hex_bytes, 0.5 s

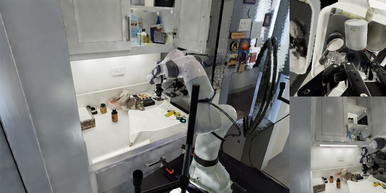R 135 599 1476, 4 94 34, -70 27 -66, 21. Camera 678, 0 39 92, 100 0 0

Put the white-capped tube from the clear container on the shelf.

A79B1538D79B6A4A03FF0
